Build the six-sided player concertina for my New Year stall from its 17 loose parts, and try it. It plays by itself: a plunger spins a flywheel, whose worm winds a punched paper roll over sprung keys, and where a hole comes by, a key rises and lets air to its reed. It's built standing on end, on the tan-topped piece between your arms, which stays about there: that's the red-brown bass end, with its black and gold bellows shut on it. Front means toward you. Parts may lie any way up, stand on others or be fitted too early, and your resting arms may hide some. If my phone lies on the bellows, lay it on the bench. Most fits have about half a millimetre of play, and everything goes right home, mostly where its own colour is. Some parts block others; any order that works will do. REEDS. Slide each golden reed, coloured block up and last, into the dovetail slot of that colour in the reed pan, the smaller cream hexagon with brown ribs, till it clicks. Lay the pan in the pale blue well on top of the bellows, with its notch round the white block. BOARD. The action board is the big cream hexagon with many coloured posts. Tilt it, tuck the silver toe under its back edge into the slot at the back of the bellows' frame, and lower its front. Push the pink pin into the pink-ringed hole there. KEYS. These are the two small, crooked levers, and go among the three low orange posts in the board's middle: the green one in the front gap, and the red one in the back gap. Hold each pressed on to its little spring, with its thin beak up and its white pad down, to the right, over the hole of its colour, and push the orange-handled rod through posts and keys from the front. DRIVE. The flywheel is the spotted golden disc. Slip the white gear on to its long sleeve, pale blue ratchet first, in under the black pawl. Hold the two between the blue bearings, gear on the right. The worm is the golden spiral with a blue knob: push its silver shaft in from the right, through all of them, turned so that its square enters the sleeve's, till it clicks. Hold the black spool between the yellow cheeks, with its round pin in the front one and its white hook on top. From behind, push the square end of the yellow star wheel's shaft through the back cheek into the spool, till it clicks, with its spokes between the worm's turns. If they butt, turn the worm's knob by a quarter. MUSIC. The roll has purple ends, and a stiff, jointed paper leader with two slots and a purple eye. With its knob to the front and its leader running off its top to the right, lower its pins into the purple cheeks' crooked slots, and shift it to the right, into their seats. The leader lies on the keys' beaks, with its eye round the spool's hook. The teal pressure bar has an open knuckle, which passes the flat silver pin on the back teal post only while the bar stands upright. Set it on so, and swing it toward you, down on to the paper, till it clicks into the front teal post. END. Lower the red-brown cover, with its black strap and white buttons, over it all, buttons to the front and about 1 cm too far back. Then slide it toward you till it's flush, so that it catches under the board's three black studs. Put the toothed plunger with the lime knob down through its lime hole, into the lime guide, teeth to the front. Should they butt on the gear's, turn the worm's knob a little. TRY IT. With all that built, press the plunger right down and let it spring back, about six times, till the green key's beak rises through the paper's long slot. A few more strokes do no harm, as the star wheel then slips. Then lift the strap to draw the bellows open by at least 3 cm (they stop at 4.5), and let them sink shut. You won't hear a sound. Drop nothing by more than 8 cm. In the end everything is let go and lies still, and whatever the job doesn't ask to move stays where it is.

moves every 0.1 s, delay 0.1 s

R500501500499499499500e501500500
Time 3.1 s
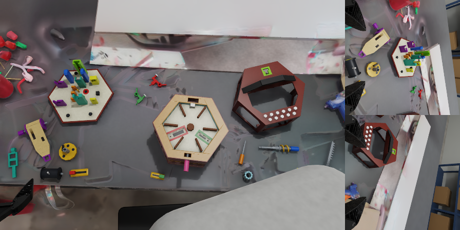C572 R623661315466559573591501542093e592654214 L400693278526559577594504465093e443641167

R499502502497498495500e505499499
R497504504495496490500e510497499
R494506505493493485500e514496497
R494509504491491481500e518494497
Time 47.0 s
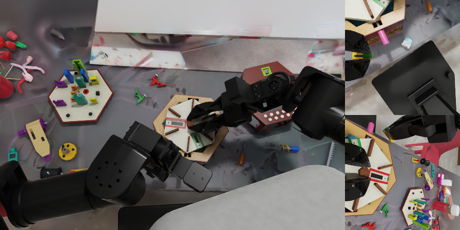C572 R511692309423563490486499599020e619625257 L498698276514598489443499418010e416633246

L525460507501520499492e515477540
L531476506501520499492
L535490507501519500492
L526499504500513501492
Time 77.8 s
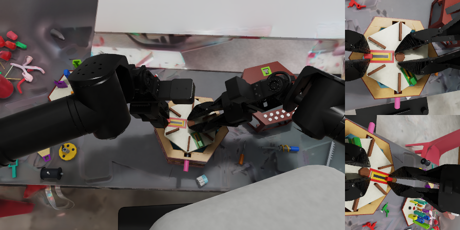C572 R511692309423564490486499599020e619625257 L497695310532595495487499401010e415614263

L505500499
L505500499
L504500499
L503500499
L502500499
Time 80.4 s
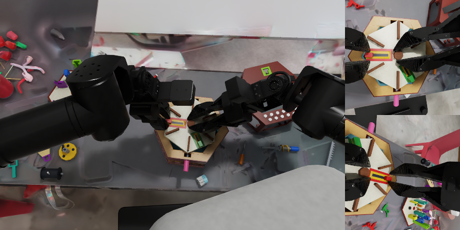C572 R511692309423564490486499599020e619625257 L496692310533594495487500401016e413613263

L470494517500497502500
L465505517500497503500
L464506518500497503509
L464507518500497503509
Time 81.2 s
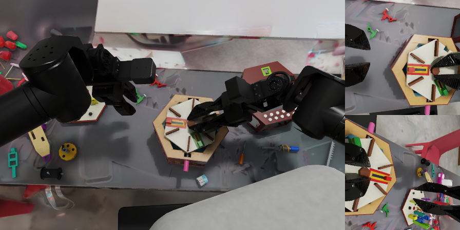C572 R511692309423564490486499599020e619625257 L474691320529596497492499400025e405607258

L464507518500497503514
L477505512500498502505
L477505512500498502518
L472506514500498503517
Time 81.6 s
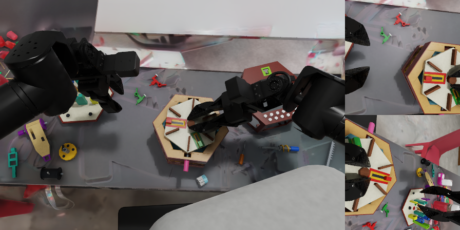C572 R511692309423564490486499599020e619625257 L464693324527596497495498400042e404607257

L463507518500496503513
L476505511500498502505
L476505511500498502520
L472505514500498502519
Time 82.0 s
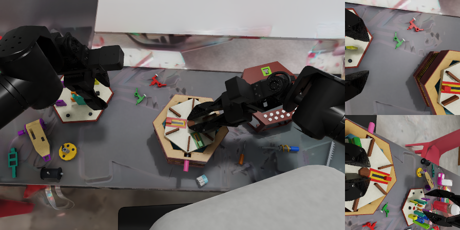C572 R511692309423564490486499599020e619625257 L453695329525597497498498400059e404607256

L464507518500496503515
L477505511500498503506e503505501
L478505511500498503517e504506501
L475506514500498501516
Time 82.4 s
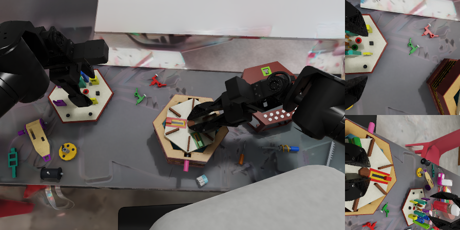C572 R511692309423564490486499599020e619625257 L443697334522598498501498400077e404607257

L467506516500497502513
L477504511500497502506
L483503510
L484503509500499502500
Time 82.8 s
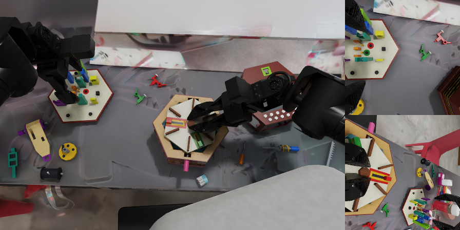C572 R511692309423564490486499599020e619625257 L433699338521598498504497400091e406608258

L482503509
L487502507
L489502505499499501500
L490502505
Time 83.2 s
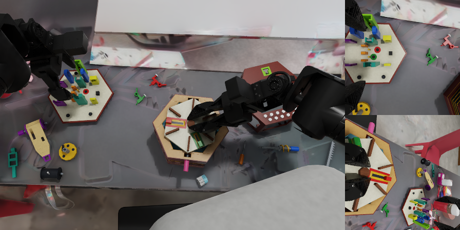C572 R511692309423564490486499599020e619625257 L427700341519598498506497400091e407608260

L492502504
L493502503500499502500
L494501503
L495501503
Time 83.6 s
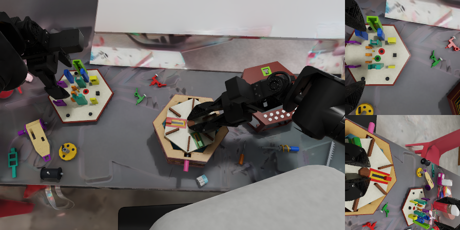C572 R511692309423564490486499599020e619625257 L425700342519598498506497400091e409608261

L493501503
L494501502
L497501501
hold
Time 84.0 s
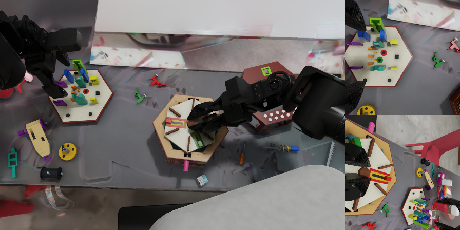C572 R511692309423564490486499599020e619625257 L423701342518598498507497400091e409608262

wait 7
R500496500500497500490
R500492500500495500490
R499492500500490501490
R498492501501485501490
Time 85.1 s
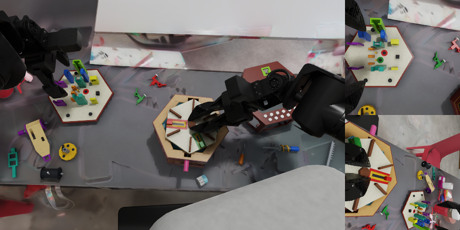C572 R512692308425564485481500598020e618625259 L423701343518598498507497400091e409608262

R498494503501484501490
R498494504501484501490
R499495503501483501490
R499495504501483501490
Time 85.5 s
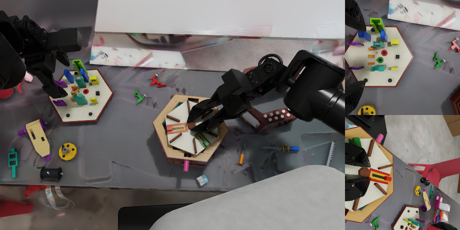C572 R512691307430563468458500591020e611625265 L423701343518598498507497400091e409608262

R498496504501483500490
R498496504501483500490
R498495504501490501490
R499495505
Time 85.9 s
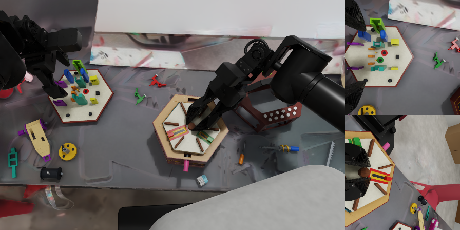C572 R512691306439563452438500579020e600625272 L423701343518598498507497400091e409608262

R500495503
R499495502
R499495502
R499495502
R499496502
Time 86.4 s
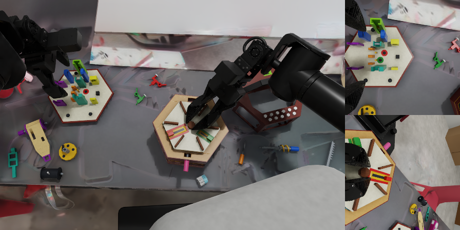C572 R512691307440564452438500578020e599625273 L423701343518598498507497400091e409608262

R499497502
R499498501
hold
hold
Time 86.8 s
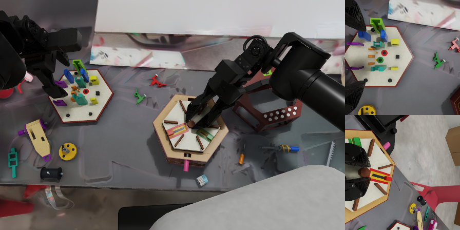C572 R512690307439563452437500578020e599625273 L423701343518598498507497400091e410608262

hold
L501510500
L502519500
L503523498
L502519498
L501515498
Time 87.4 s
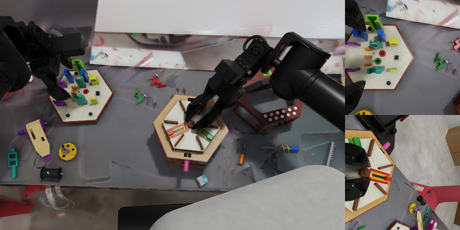C572 R512690307439563452437499578020e599625273 L424707343518598498507497400091e412610263

L501511498
L501509498
L501508499
L501508499
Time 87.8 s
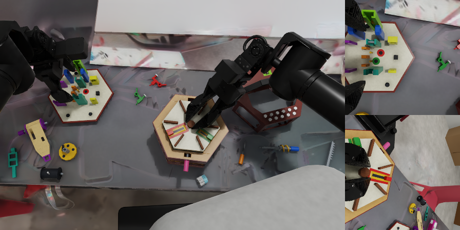C572 R512690307439563452437499578020e599625273 L424711343518598498507497400091e414612264

L501507499
L501507499
L501507499
L501506499
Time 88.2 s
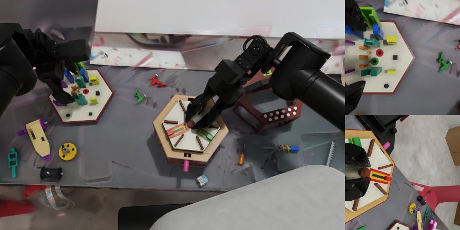C572 R512690307439563452437499578020e599625273 L425713343518598498507497400091e416613265

L501503499500500500460
L501502499500500500460
L501501499500500500460
L500501499500500500460
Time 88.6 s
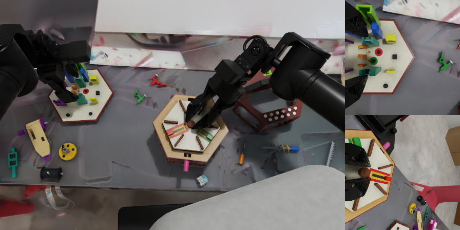C572 R512690307439563452437499578020e599625273 L425714343518598498507497400073e416614265

L500501499500500500460
L500501499500500500460
hold
hold
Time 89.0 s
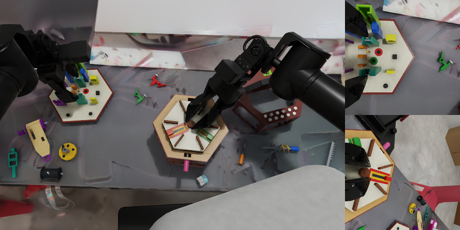C572 R512690307439563452437499578020e599625273 L425714343518598498507497400073e416614265

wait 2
R500501500
R500503500
R500505501
R500505500
R500506499
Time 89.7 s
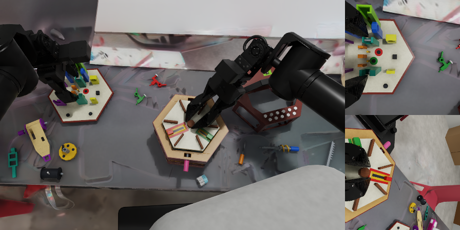C572 R512691308439563452438499578020e598625273 L425714343518598498507497400073e416614265

R500506499500501499490
R500506499
R501506498
R501505499
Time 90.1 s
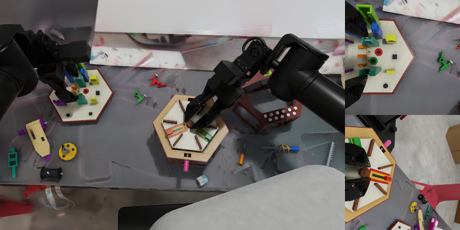C572 R511692308439563453438499579020e598625273 L425714343518598498507497400073e416614265

R501504499
R501503499
R501503499
R501503499
R501503499
R500503499
R500503499
R500502499
R500502499
R500502499
R500502499
R500502499
R501499499
R501495499
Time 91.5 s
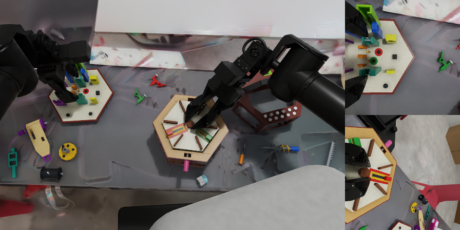C572 R511693308439563453438499579020e598625273 L425714343518598498507497400073e416614265

R500495499
R500496500
R500497501
R500498501
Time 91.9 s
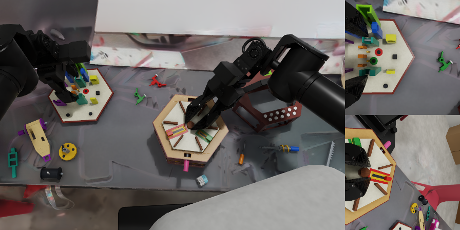C572 R511692307439564453438500579020e599625273 L425714343518598498507497400073e416614265

R500498501
R500498501
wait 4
R500500500
R501501500
R501502500
R500504500
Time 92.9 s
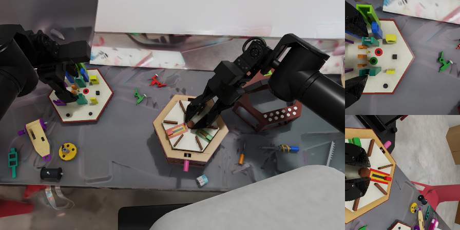C572 R511692307439564453438500579020e599625273 L425714343518598498507497400073e416614265

R500505499
R499505499
R499504499
R499503499
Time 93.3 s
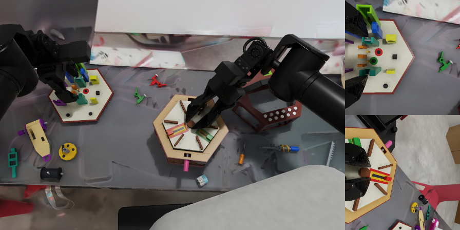C572 R512693308439564453438499579020e598625273 L425714343518598498507497400073e416614265

R500503499
R500503499
R500503499
R500502499
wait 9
R500498500499500499490
R499495500
R499495500
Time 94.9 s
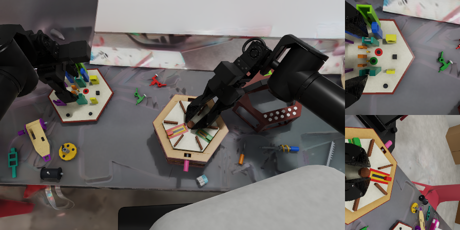C572 R512693308439564452438501579020e598625273 L425714343518598498507497400073e416614265

R499496500
R500497500
R500497500
R500497501
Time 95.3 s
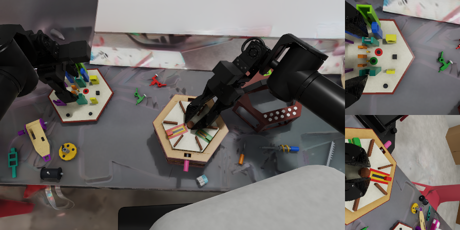C572 R511692307440564452438501579020e598625273 L425714343518598498507497400073e416614265

R500497501
R500498500
hold
hold
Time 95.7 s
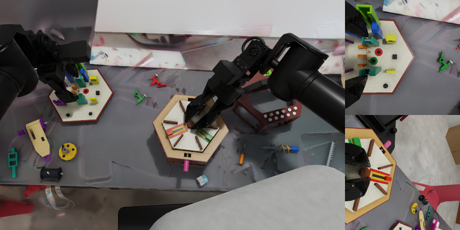C572 R511692307440564452438501579020e598625273 L425714343518598498507497400073e416614265

hold
R500500500
R500501500
R500502501
R500504501
R499504500
R499504499
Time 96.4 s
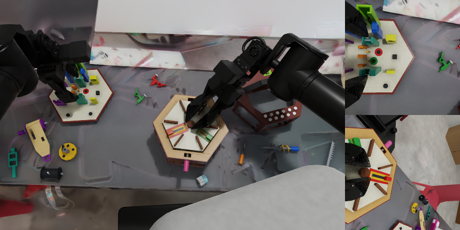C572 R512692308439564452438501579020e598625273 L425714343518598498507497400073e416614265

R500503499
R500503499
R500503499
R500503499
R500503499
R500503499
R500503499
R500503499
R500502500
R500502500
R500502500
R500502500
R500502500
hold
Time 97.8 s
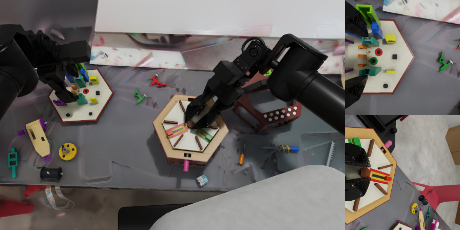C572 R511693308439563452438500578020e597625273 L425714343518598498507497400073e416614265

hold
R501498499499500499490
R501495499
R501495500
R501496501
R500497501
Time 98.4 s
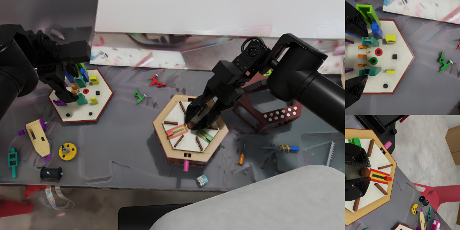C572 R512693307440564451438502579020e598625273 L425714343518598498507497400073e416614265

R500497501
R500497501
R500497501
R500498501
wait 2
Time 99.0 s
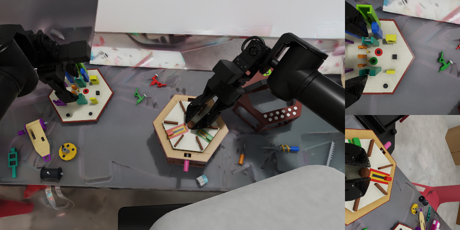C572 R512692307440564451438502579020e598625273 L425714343518598498507497400073e416614265

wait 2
R501501500
R500503500
R500504500
R500504500
R500505499
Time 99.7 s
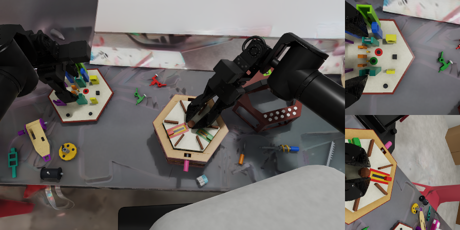C572 R512692308440564452438501579020e597625273 L425714343518598498507497400073e416614265

R500504499
R500504499
R500503499
R500503499
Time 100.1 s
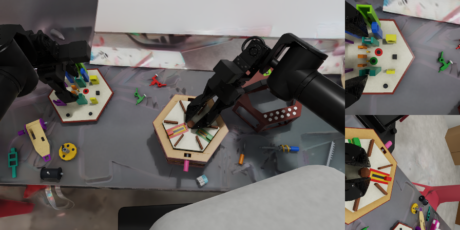C572 R512693308440563451438501578020e597625273 L425714343518598498507497400073e416614265

R500503499
R500503499
R501503499
R501503499
R500502499
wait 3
R500502500
R500504500
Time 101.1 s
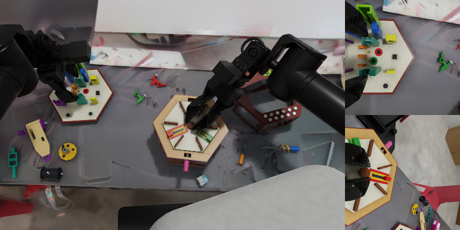C572 R512693307440563451438502578020e597625273 L425714343518598498507497400073e416614265

R501505500499500500490
R501505501
R501505501
R501503501
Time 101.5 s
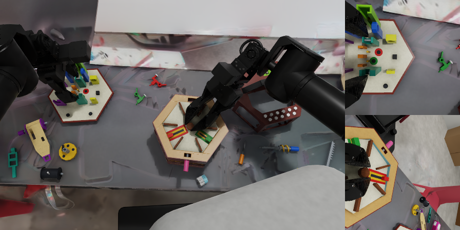C572 R511695307440563450437502578020e595626273 L425714343518598498507497400073e416614265

R501504502
R501504501499501500490
R501504501
R500504500
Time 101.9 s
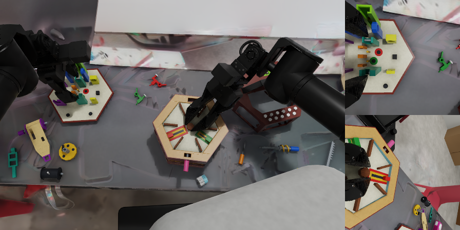C572 R512697307440563451438503579020e594627273 L425714343518598498507497400073e416614265

R500504500499500501490
R500502500
hold
hold
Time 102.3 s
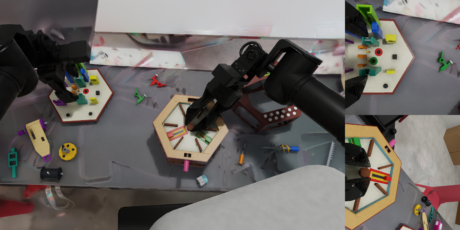C572 R512698307440562450438503579020e593627273 L425714343518598498507497400073e416614265

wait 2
R500499500500500501514
R500500500500500500510
R500500500500500500508
hold
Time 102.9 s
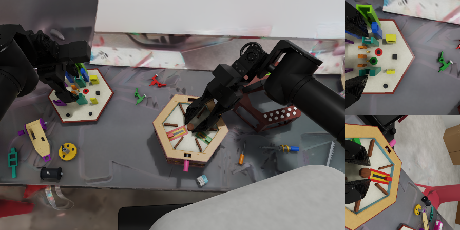C572 R512699307439562450439504579027e593627273 L425714343518598498507497400073e416614265

R499498500
hold
hold
R504496504
